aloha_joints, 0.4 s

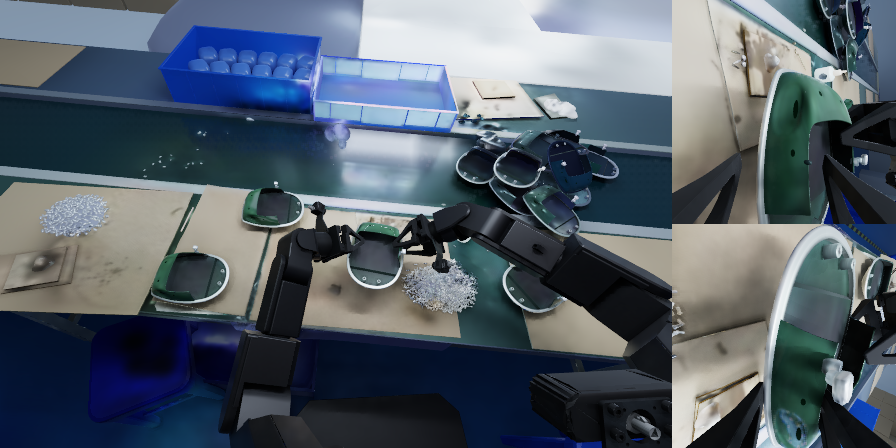R joints -55 26 67 -84 59 37 -48, 470 -8 127, -1 74 -68, 8 68 73, 38. L joints 22 -18 -14 89 74 12 -72, 482 118 124, 31 -79 -53, -16 -60 79, 63. Camera 91 206 775, 57 -6 -82, -5 -100 5
[0.392, -0.321, -0.239, 1.561, 1.289, 0.217, -1.258, 0.63, -0.958, 0.461, 1.167, -1.468, 1.023, 0.641, -0.831, 0.38]

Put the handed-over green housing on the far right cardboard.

[0.383, -0.367, -0.199, 1.612, 1.327, 0.239, -1.301, 0.64, -0.962, 0.461, 1.164, -1.469, 1.022, 0.638, -0.832, 0.26]
